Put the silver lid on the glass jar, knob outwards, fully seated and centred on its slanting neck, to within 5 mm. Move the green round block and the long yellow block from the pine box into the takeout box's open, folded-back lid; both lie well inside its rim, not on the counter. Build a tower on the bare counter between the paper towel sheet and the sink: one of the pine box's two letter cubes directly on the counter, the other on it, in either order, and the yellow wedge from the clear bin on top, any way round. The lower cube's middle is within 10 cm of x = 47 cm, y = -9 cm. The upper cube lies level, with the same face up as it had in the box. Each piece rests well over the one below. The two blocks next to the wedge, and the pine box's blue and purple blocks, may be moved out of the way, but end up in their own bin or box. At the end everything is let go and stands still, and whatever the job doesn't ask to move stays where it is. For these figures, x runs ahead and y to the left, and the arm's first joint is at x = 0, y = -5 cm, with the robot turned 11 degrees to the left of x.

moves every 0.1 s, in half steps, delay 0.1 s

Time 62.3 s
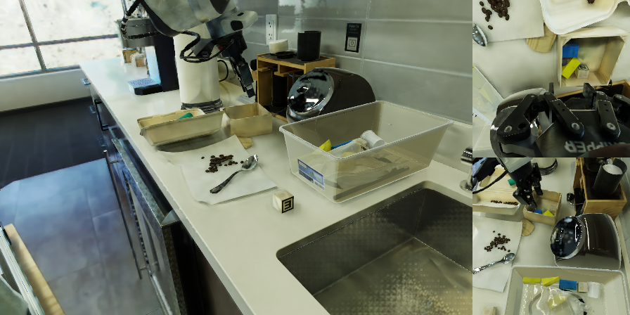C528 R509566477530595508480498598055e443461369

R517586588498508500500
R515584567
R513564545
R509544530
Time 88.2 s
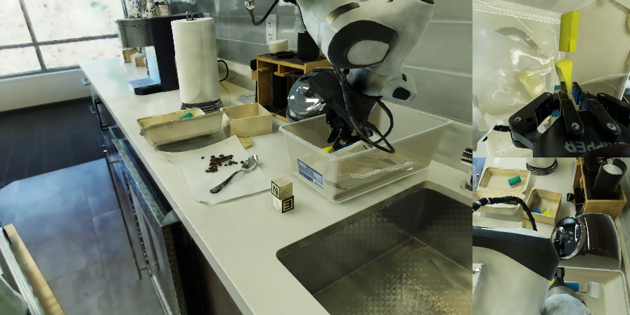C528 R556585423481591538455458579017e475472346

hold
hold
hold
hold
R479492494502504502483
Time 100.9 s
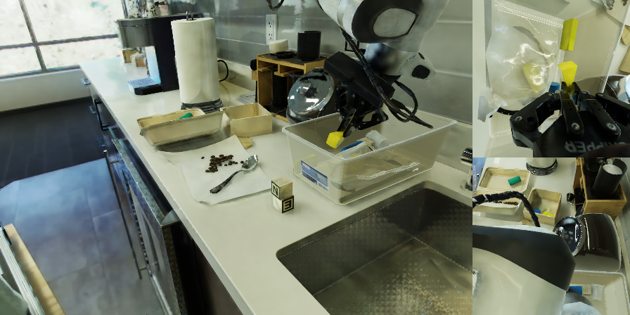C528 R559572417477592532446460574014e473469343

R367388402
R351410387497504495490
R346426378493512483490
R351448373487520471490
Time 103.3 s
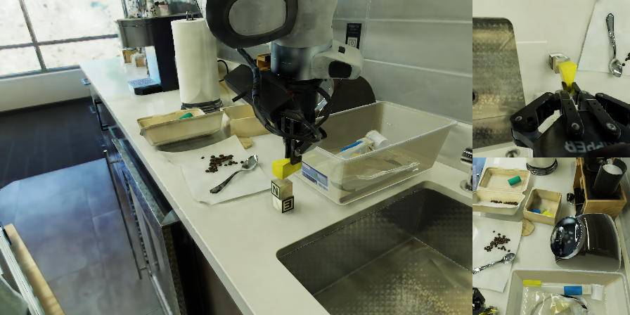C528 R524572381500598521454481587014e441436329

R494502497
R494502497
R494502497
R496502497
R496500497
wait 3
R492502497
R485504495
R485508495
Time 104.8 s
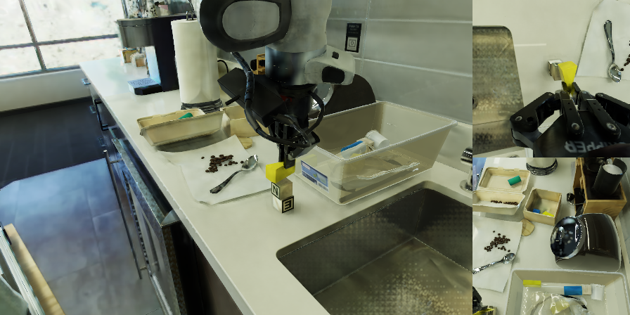C528 R521573380498598521454481587014e441436329

R506502501
R506502501
R506502501
R506502501
R506502499
R506502499
R504502499
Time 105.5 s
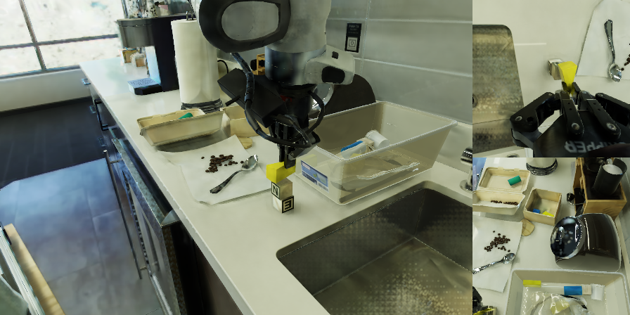C528 R522573381499598521454481587014e441436329

R502502500
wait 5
R502504500
R500506500
R500506500
R502506502
R502506502500500500528
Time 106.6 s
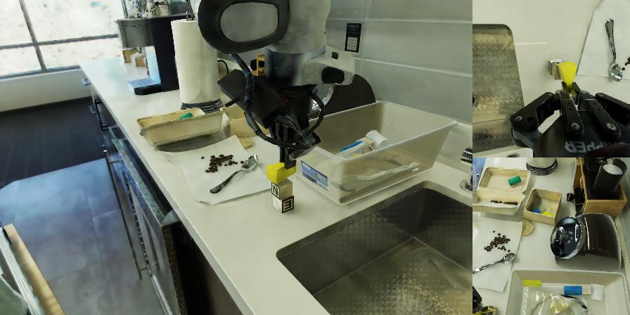C528 R522573380500598521454481587014e441436329

R502504502500500500528
R502504502500500500528
R502504500500500500519
R502502500500500500509
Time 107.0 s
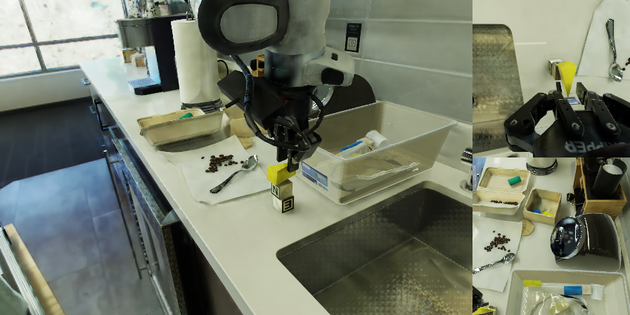C528 R522574380500598521454481587041e441436329

hold
R500472500
R500442500
R485420526
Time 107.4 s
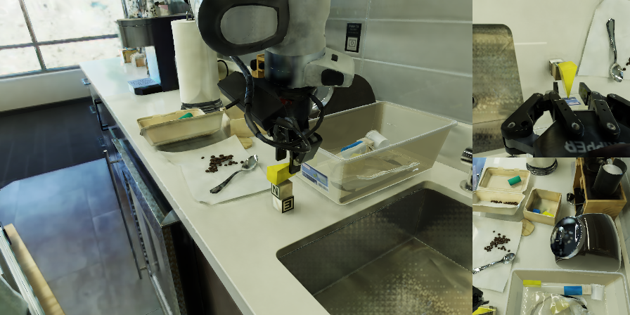C528 R522573381500598521454481587041e440435328

R469402550
R446418588
R429440618495500503500
R424466635495500505500
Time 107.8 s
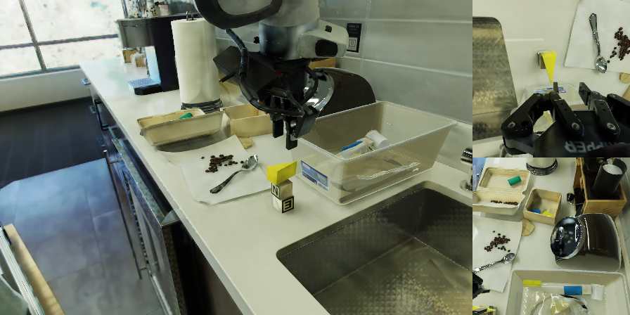C528 R519563392502597524453480586041e435434329

R427482642493500505500
R445492643492512501500
R465502644491522494500
R486512642490538488500
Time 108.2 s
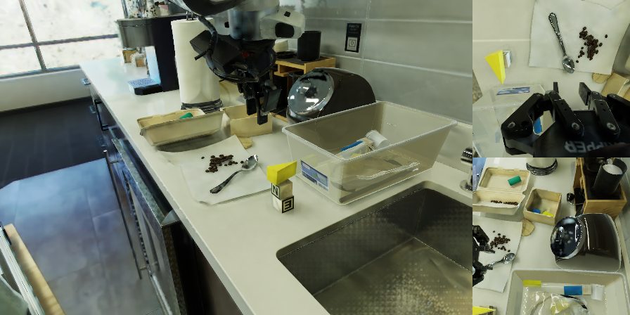C528 R508560414502598522455481588041e434434333

R500516609494536487500
R510520605493542483500
R518516574494536485500
R525516590493544481495
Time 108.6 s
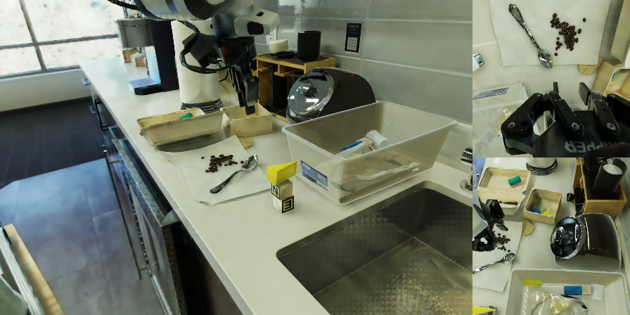C528 R505562431513598518471486595041e436437341

R524512571494536485495
R526514598494546479500
R528520618492556474500
R531524641489566470500
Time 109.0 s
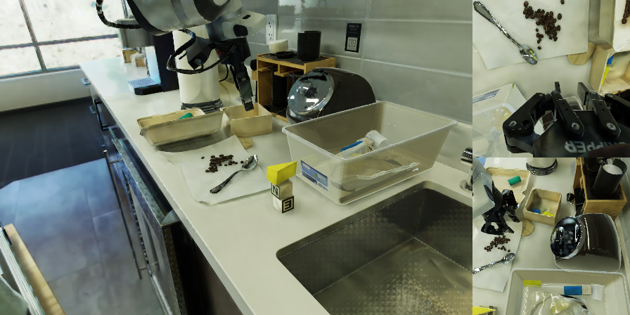C528 R507564444524596514490488599036e437443351

R530526657485570467500
R537526665486572465500
R543530662486574461500
R550532648486570461500
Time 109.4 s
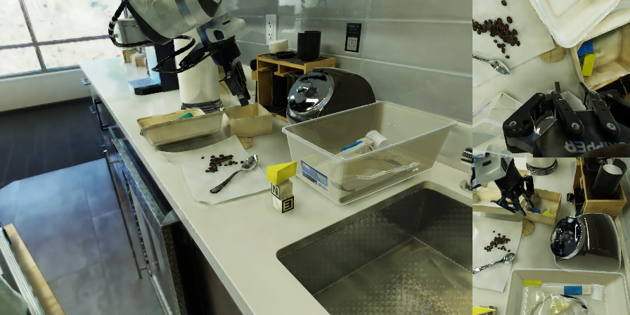C528 R505568466536593499522493597036e436457369

R548526612488552465500
R546528601493534470500
R541526590496522477500
R533532570497516483500
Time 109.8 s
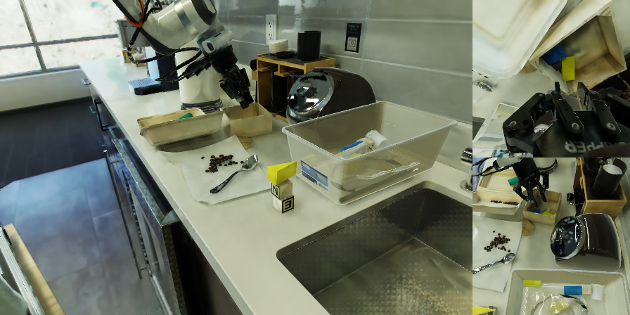C528 R508575480544589487540494591036e435477384

R525540557498512487500
R516526537498510489500
R514510523497508491500
R512492512497508493500
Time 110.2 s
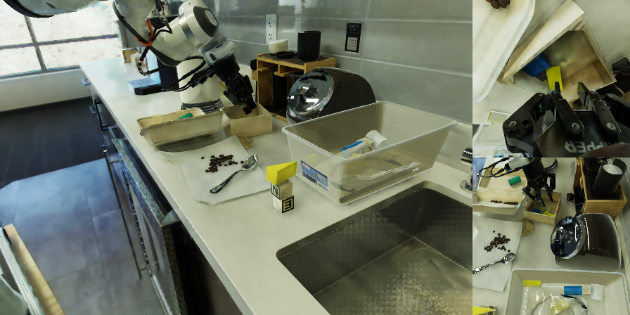C528 R510583487546587486542493591036e436490389

R511480504497506493500
R508476499497506493500
R507478497497506495500
R503484496497504495500
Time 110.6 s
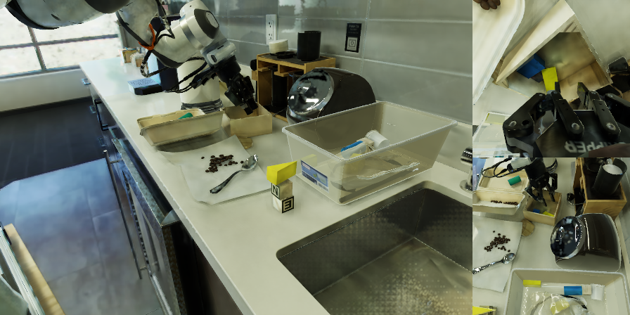C528 R511581487547587485543492590036e436494389

R500492498
hold
R498504500
hold
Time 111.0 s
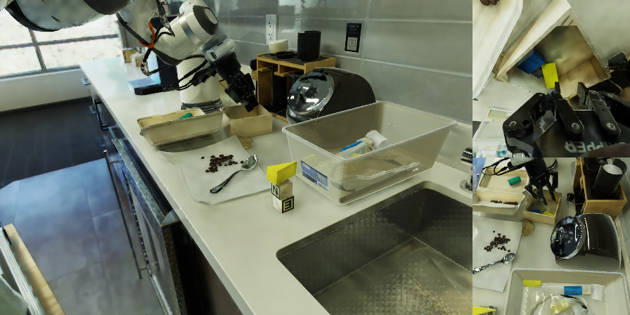C528 R511580487548586484544493590036e436495390

hold
hold
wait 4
R500508488500480502500
R499518480498458502500
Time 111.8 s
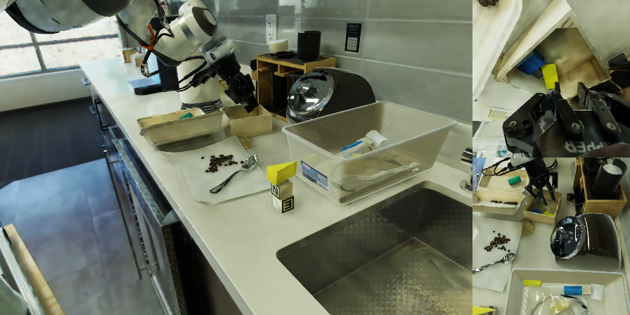C528 R511581488549586484543492590036e436494390

R503530468495456503500
R502532454491462503500
R497518457493476503500
R493504470495482503500
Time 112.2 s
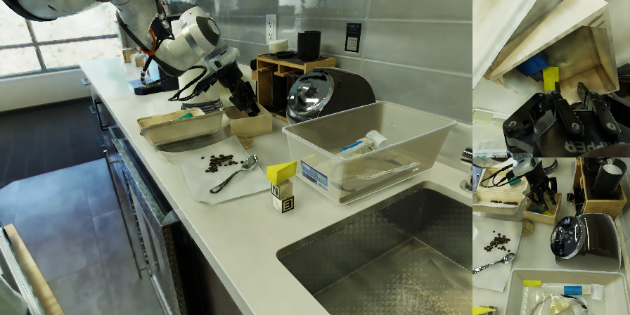C528 R513587485550586490529495596036e436490388

R489494482498486502500
R490488488500488502500
R491488490500490500500
R491490492500490500500
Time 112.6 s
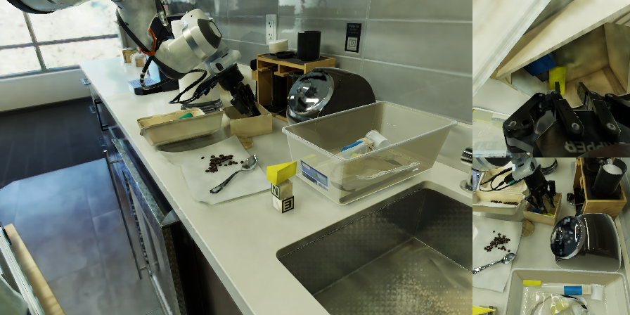C528 R513587484550586491527495596036e436486388

R490496488500492502500
R489506484
R489516482
R494518485
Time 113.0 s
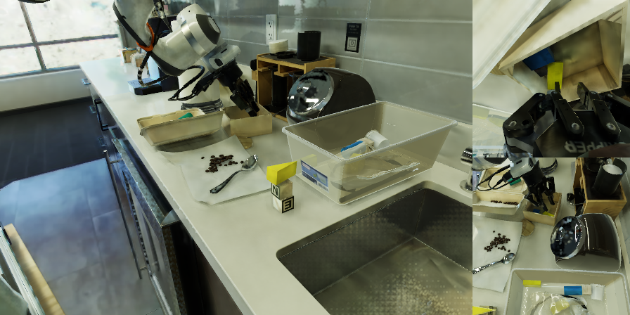C528 R512585483550586493523495597036e436483387

R499514492
R504508499
R506502503
R505498505
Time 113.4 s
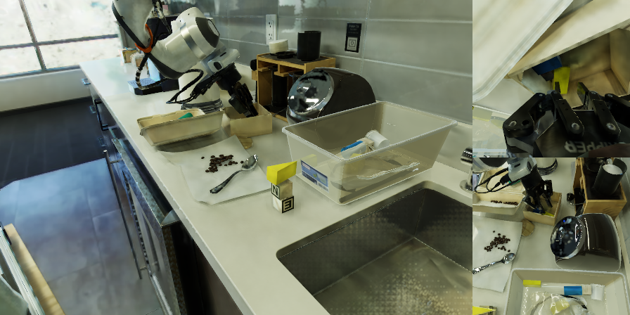C528 R512586482550586492523496597036e436482386

R505498507
R503498507
R503498507
R503500507
R503500505
R502502502
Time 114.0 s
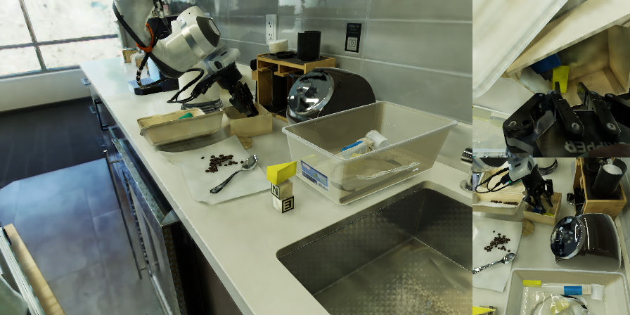C528 R512586482550586493523495597036e436482386

R502504502
R500506500
R500506500
R502506500
R502504500
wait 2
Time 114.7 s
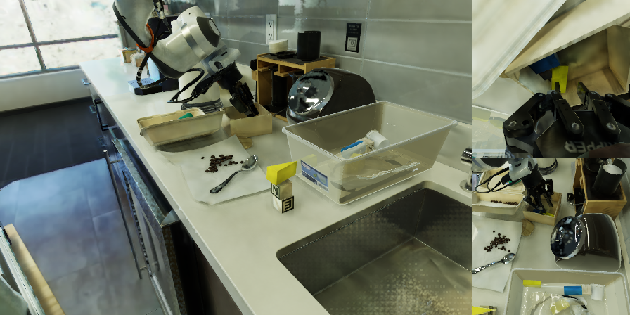C528 R512586483550586493523495597036e436483386

hold
hold
hold
R503510494496502499500
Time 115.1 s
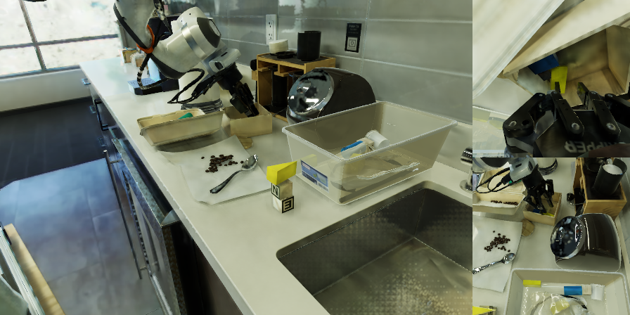C528 R512586483550586493523495597036e436483387

R508520489496504499500
R510528488496504501500
R511530486
R509526485498504502500
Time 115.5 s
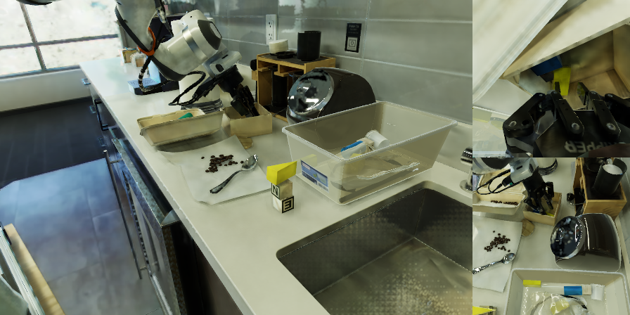C528 R513589481550586490524497597036e437485387

R505522485
R502512490
R499508494
R499508496
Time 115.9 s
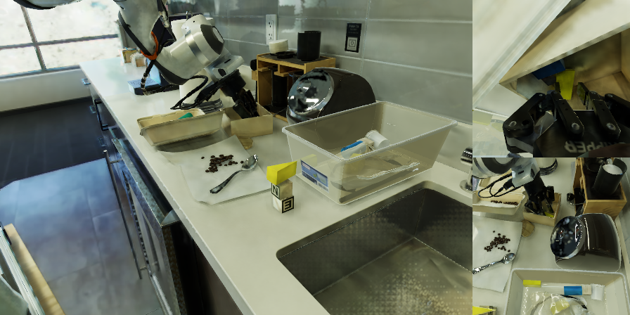C528 R514591480549586489525498597036e437486387

R499508496
R499508496
R499508496
R499506496
R499506496
R499506496500502502464
R499506496500502502464
R497506495500500502467
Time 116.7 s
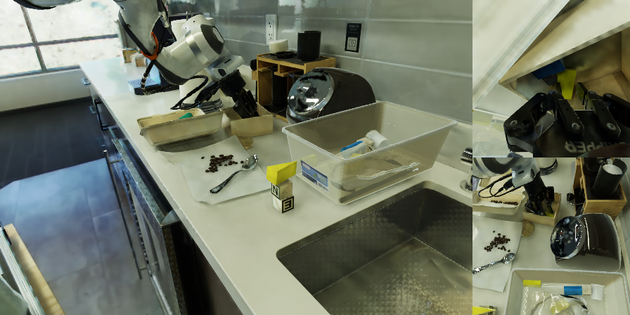C528 R515591480549586489525498597025e437486387

R494508497500500502475
R494508497500500502476
R494508497500500502476
R494508497
R494508497
R494508497
R494508497
R494508497
R494508497
R494502501
R495496507
R489484516502498500490
R483470528502496498490
R475448542505494497490
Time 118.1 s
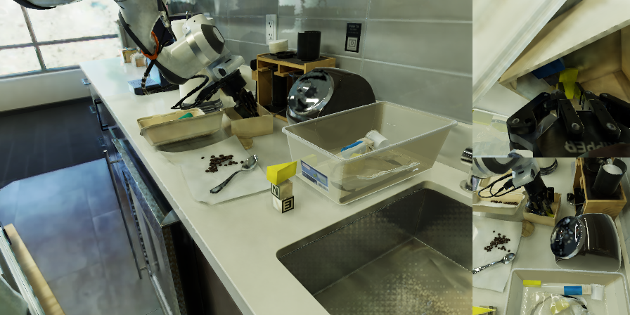C528 R514590481549586490525497597024e437486387

R466428555507492495490
R468414545507492497490
R473406528505496497490
R454396510
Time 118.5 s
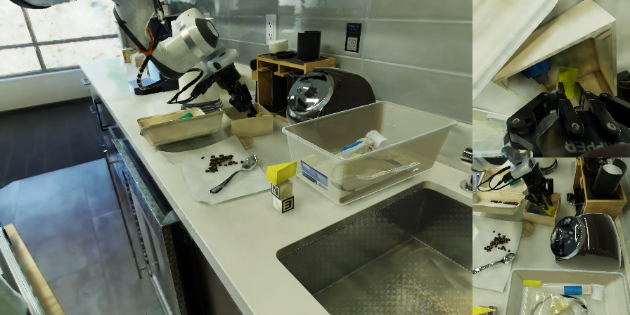C528 R510584487551586495522493597024e435484387

R433390499
R390406491
R356424486
R335444482
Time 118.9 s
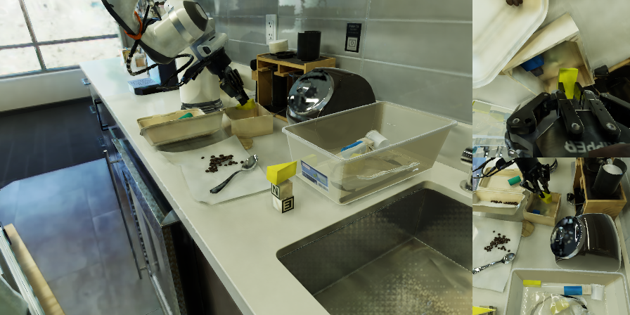C528 R500574490551586496522492597024e429478386

R329456479
R333466482494484499490
R340470485494470499490
R347478490494454499490
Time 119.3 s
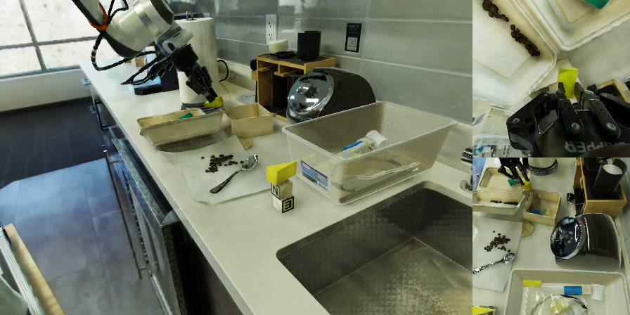C528 R474572491551586496517494598024e420471385

R350484499496444499490
R353490505496436499490
R353494507494432501490
R377504505496438501490
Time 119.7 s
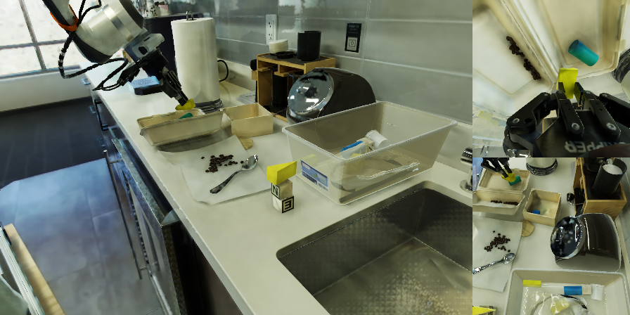C528 R452575494550586507491497600024e413466383

R400512503496446499490
R433524501498462498490
R456532499500476498490
R471542503500484498490
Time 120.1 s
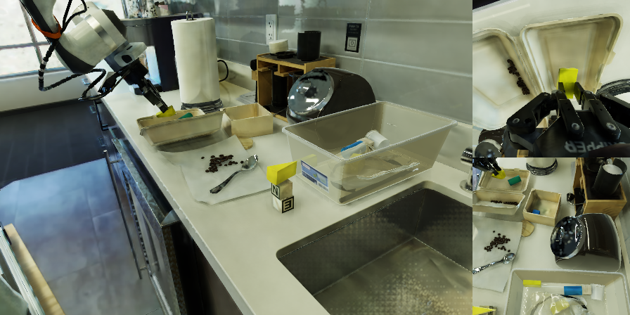C528 R439581494547587514473499596024e410465382

R478550508502490498490
R484550511502492498490
R485544516505492497490
R490522521507494497490
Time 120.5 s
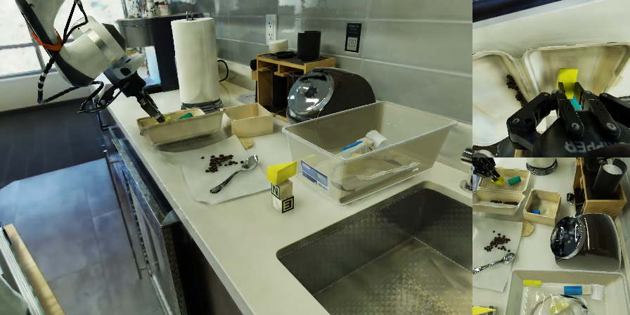C528 R437590493546588514471500596024e410468384

R494502523507494497490
R494496521507494497490
R495496519505494497490
R495496517505494497490
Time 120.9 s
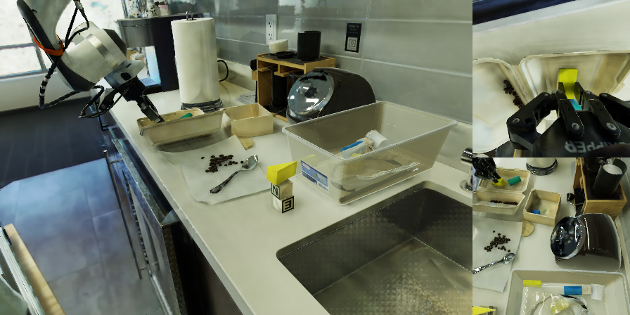C528 R436591493546588514470500595023e409470385

R495496517505494497490
R495498515505496497490
R496498510
R499498506
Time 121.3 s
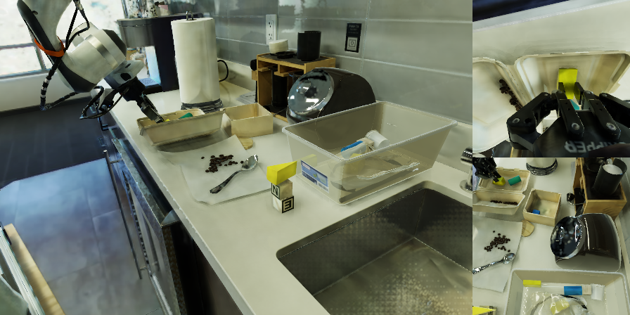C528 R436591495547587517468498595023e409470385

hold
hold
hold
hold
R500498498500500500527
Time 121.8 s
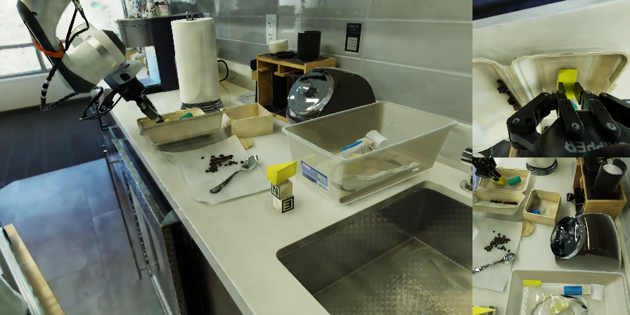C528 R436591496547586518468498595023e409470385

R500498498500500500527
R500498498500500500527
R500496498500500500518
R500496500500500502509
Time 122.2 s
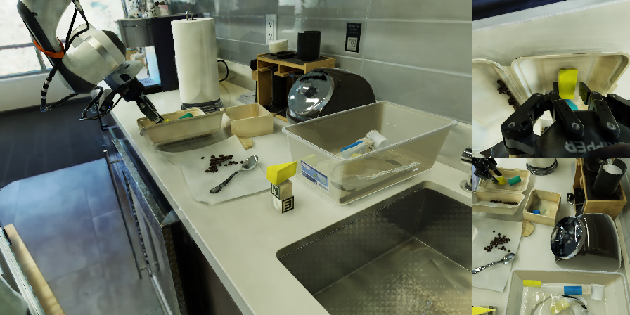C528 R436591496547586517468498595050e409471385

R500494500
R498468498
R495442495
R492402486
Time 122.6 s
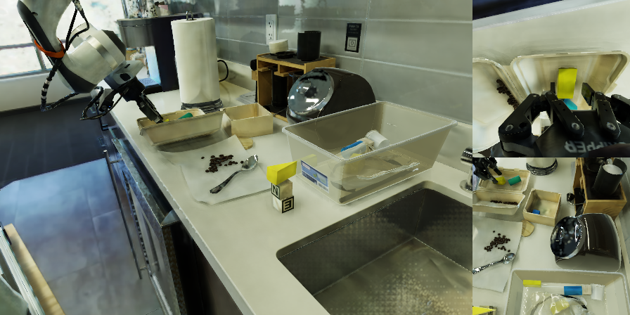C528 R436590496547586518468497595050e409469385

R488370474
R488354449
R488350427491500503500
R488376419489500502500
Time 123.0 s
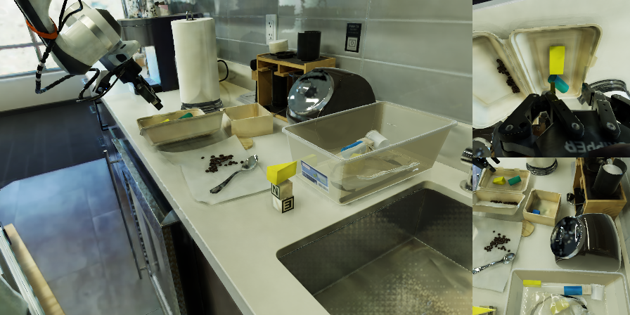C528 R436571498548585522468494594050e409461379

R489404419489500504500
R490446429489500504500
R490476441489500504500
R490494452487502504500
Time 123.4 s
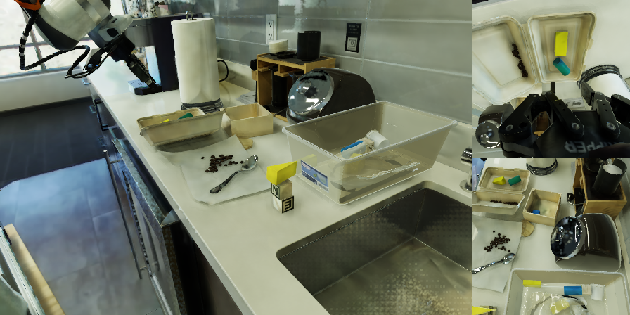C528 R436559493548585522468494594050e409453372

R490500462489500504500
R490500466489500502500
R489498470489500502500
R490494474491500503500
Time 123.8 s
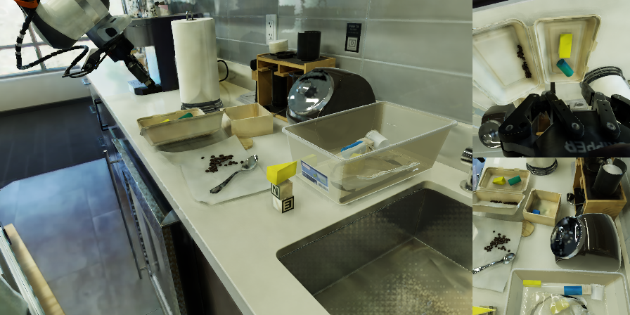C528 R435560490548586519468496595050e409451371

R495492481
R500492490
R503496494
hold
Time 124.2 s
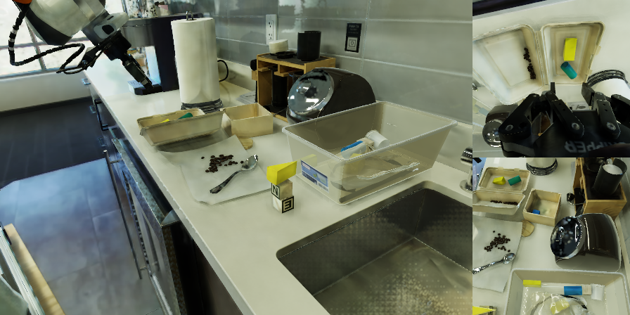C528 R434559488547587517468499595050e409450370

R502504502
R501504504
R501504504
R499502506
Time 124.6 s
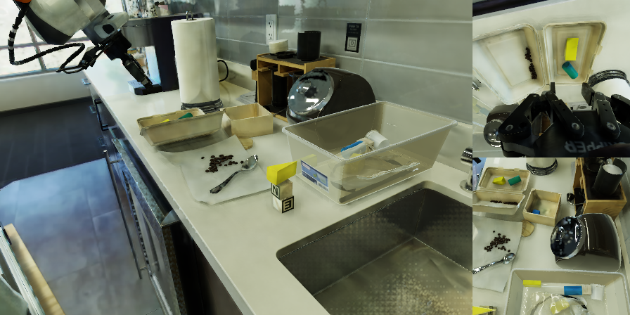C528 R434559487547587517468499595050e409450370

R499502506
R499502506
R501502506
R501502506
R501502506
R501502506
R501502506
R501502506
R501502506
R501502506
R501502504
R499502504
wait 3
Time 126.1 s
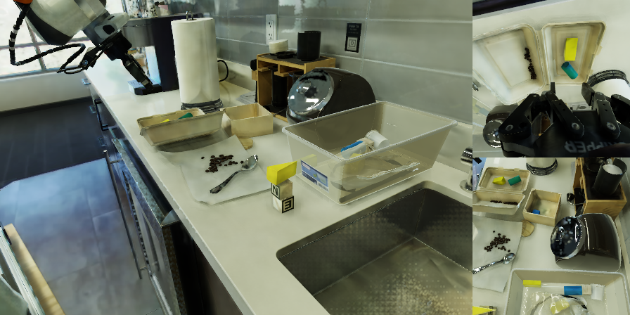C528 R434559488547587517468499595050e409450370

hold
hold
hold
hold
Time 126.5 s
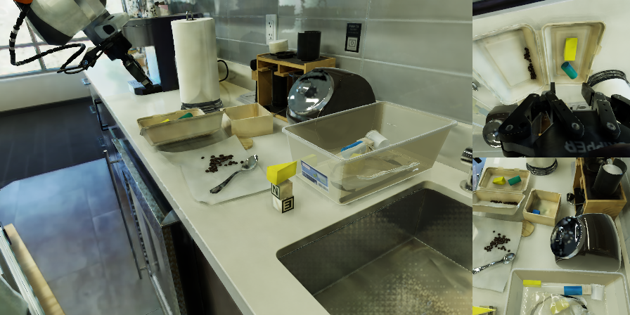C528 R434559488547587517468499595050e409450370

hold
